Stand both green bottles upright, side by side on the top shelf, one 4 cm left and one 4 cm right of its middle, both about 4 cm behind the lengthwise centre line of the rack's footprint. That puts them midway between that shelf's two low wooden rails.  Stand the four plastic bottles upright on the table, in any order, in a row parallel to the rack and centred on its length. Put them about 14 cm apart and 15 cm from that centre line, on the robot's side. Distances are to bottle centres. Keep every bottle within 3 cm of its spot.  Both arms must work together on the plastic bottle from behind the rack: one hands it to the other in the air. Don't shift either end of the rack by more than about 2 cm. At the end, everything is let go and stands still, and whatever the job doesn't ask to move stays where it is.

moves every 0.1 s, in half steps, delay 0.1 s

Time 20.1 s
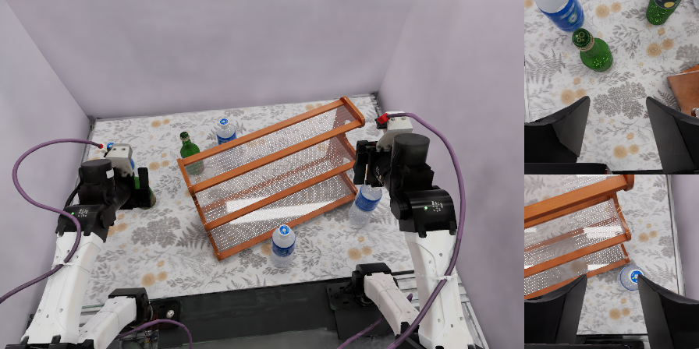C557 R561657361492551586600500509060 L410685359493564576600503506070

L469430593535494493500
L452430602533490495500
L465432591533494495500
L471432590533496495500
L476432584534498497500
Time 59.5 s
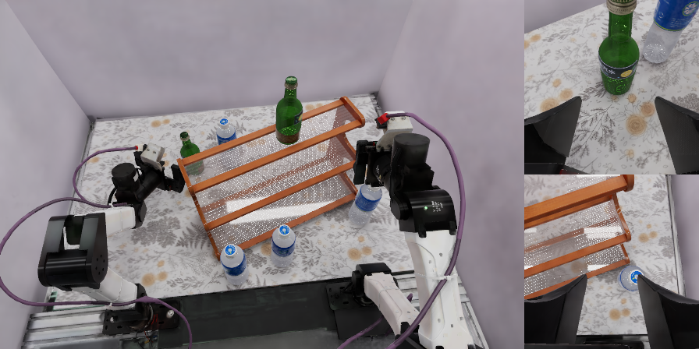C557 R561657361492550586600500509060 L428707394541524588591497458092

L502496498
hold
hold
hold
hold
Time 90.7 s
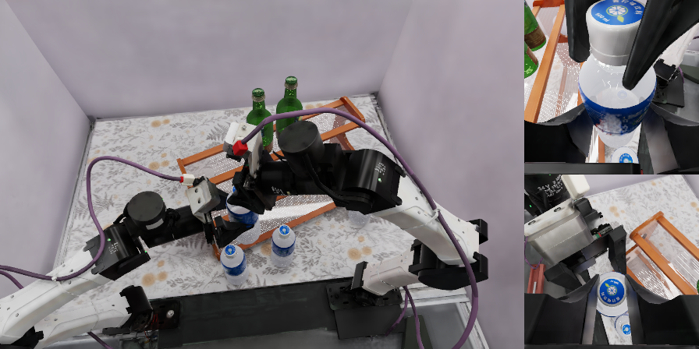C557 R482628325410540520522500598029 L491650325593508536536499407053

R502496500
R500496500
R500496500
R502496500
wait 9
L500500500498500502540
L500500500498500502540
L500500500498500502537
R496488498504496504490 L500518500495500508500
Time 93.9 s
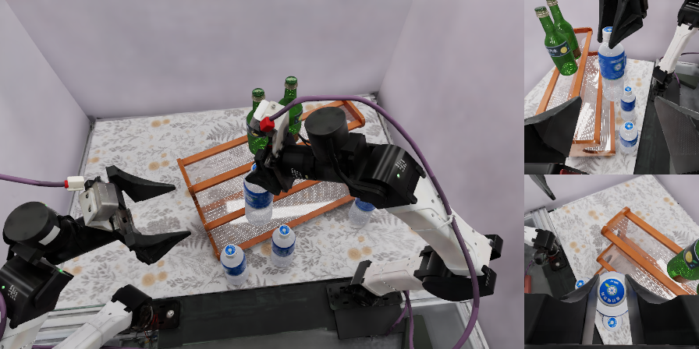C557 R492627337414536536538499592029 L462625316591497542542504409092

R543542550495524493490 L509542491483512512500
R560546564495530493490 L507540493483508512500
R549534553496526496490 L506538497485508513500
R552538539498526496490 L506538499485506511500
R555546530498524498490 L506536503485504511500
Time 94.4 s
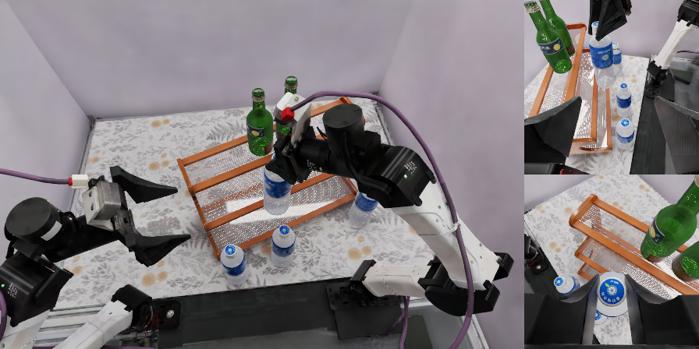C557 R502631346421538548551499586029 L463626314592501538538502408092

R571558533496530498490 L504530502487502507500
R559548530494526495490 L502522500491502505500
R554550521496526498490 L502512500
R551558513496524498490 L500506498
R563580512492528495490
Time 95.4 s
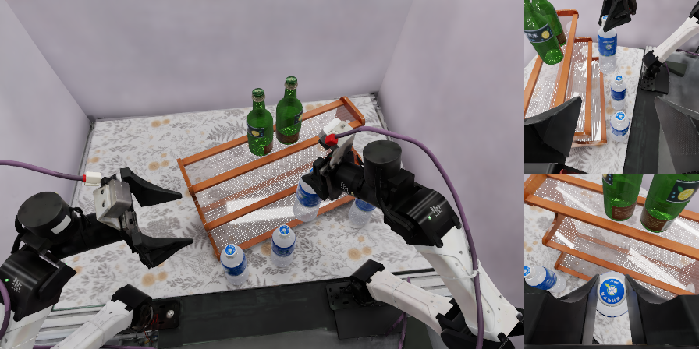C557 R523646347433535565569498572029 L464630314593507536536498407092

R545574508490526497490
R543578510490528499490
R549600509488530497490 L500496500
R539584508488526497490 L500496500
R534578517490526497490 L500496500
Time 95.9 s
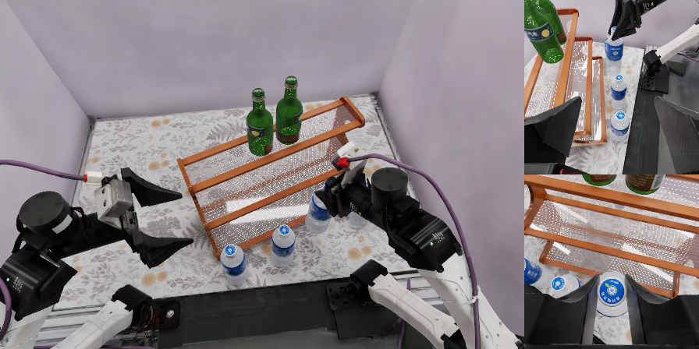C557 R531657345440536572576498565029 L464631315593507536536498407092

R530582527492528499490 L500496500
R531602535488530499490 L500496500
R527586529488526497490
R523570528490524499490
R515554528496520500490
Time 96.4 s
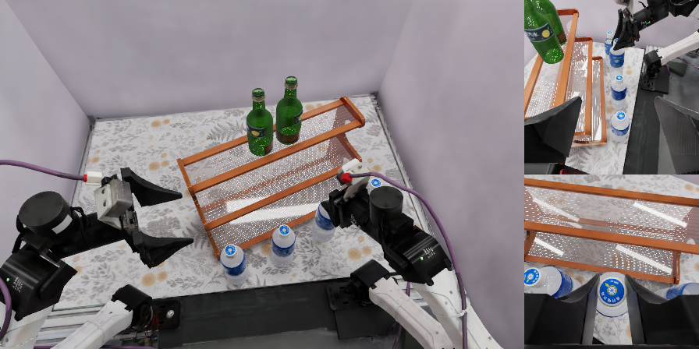C557 R537671345448537577582498557029 L464631315593507536536498407092

R513558527496518502490
R514554523494518499490
R512548521492516499490
R510542519494514499490
R508540517494512501490
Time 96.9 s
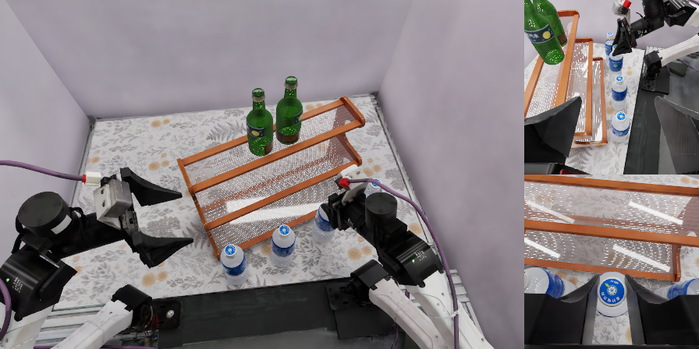C557 R538679348451536579585498553029 L464630315593506536536498407092

R509542515494512501490
R509536515492512499490
R507536513492510499490
R507536513492510499490
R507540513492510499490
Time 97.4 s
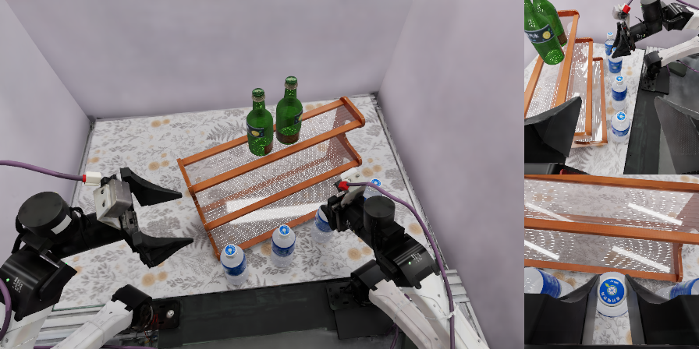C557 R538682348452535580585498552029 L464630315593506536536498407092

R509536511490510499490
R509530511490510499490
R507524511492510499490
R505522509492510499490
R505524509492508499490
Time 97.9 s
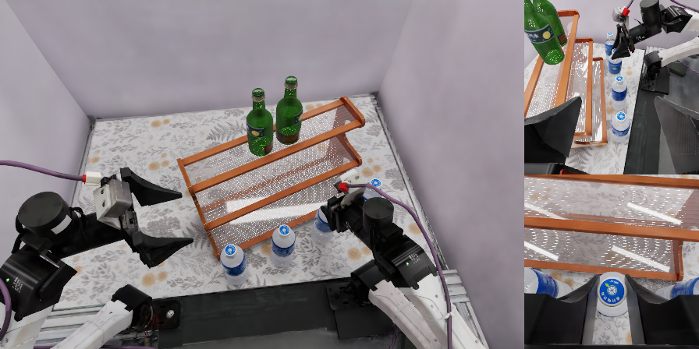C557 R538684349453535581586498551029 L464630315593506536536498407092

R507524509490510499490
R505524509490508499490
R503518506492506499490
R504512504496504500490
R504504502
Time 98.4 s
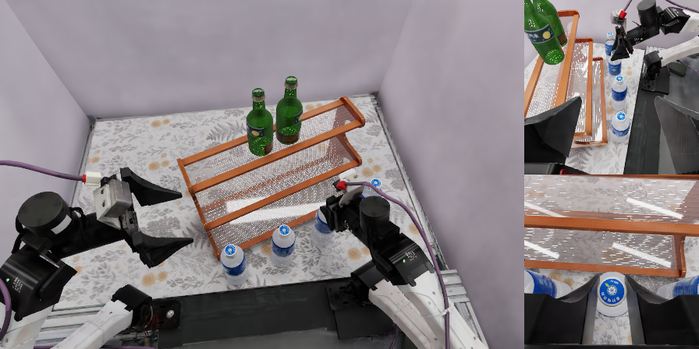C557 R538686349454538581587500549029 L464630315593506536536499407092

hold
hold
hold
hold
hold
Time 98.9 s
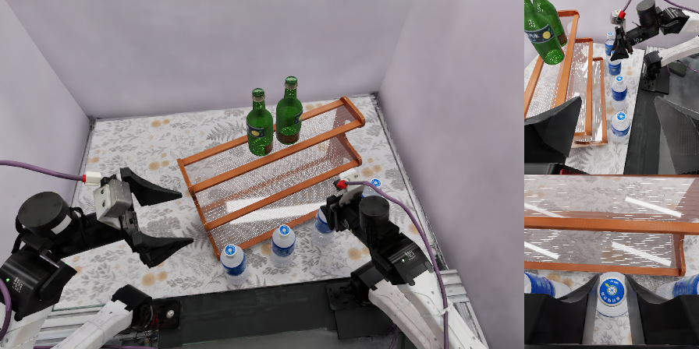C557 R539687350456538581588500548029 L464630315593506536536499407092

hold
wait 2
R498500498500498498532
R498500498500498498532
R498500498500500498530
R503518490491500493500
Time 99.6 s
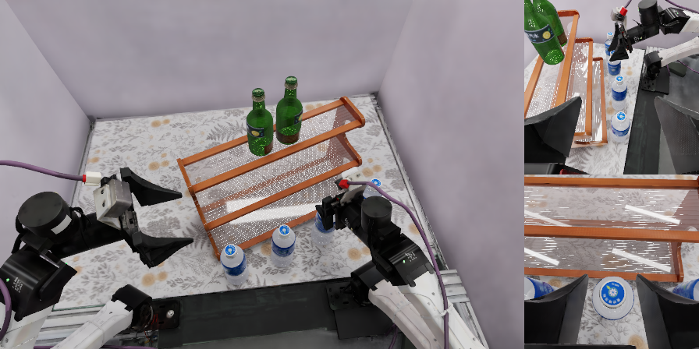C557 R538684351455534583588500548057 L464630315593506536536499407092

R510510483485500490500
R512490479483500490500
R514456477485500490500
R512438477483500490500
R514442477481500490500
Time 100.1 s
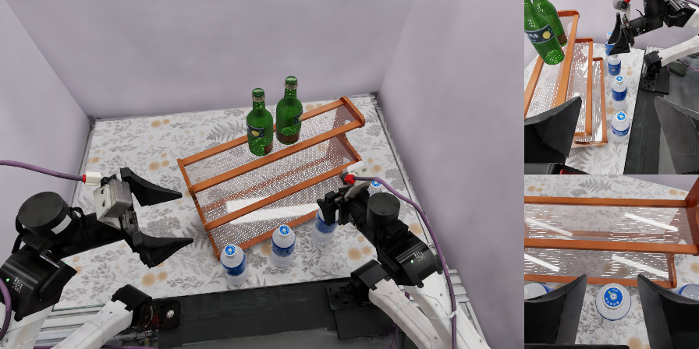C557 R539672350454528584588500548060 L464630315593506536536499407092

R514456479479500488500
R517486470477500488500
R520506460475498486500
R516528463475498486500
R511540471477496488500
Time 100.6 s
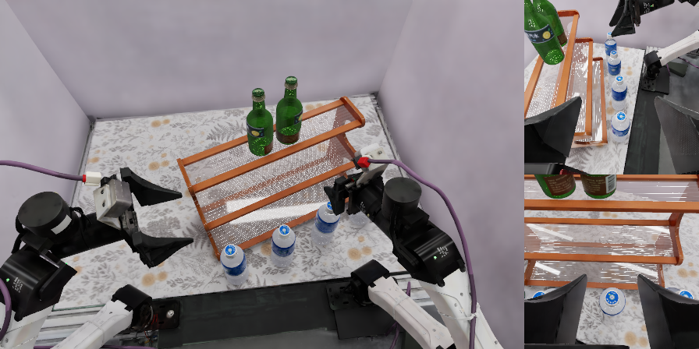C557 R541655348455527585588500547060 L464630315593506536536499407092

R506550480477496488500
R504552484479498488500
R503548486481498488500
R501544486481498490500
R505540490483498490500
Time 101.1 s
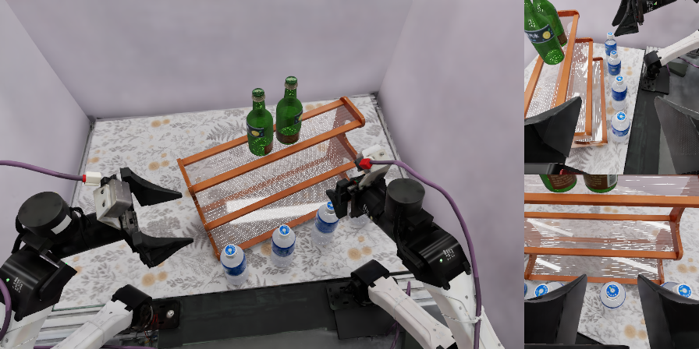C557 R541656346455530584588500548060 L464630315593506536536499407092

R505534492487500493500
R503524494490500495500
R500514496494498497500
R500508498
R498504500
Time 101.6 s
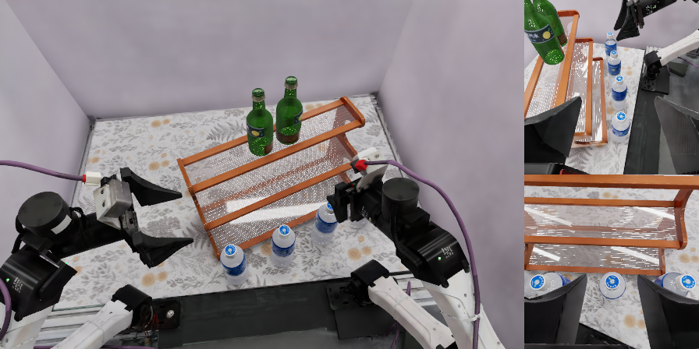C557 R542661345456538582588500547060 L464630315593506536536499407092

hold
hold
hold
hold
hold
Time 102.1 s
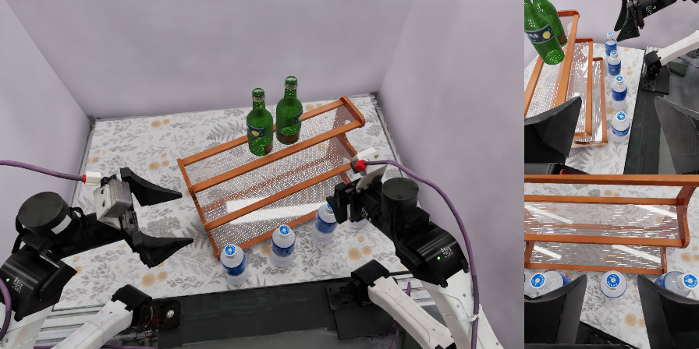C557 R542661345456539581588501548060 L464630315593506536536499407092

R500496502
R500498502
R500496502
R500496502
R500496502
R500496502
R500496502
R500496502
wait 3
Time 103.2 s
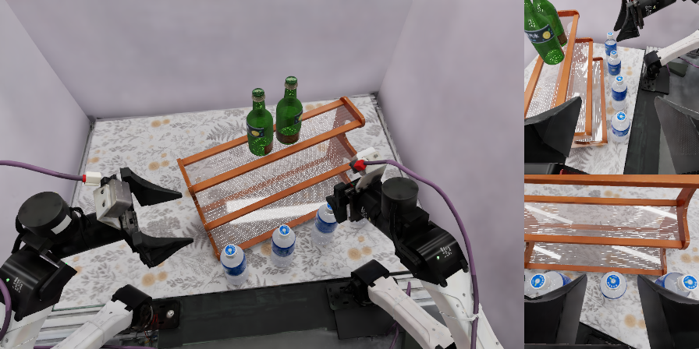C557 R542661345455538581588500548060 L464630315593506536536499407092

done
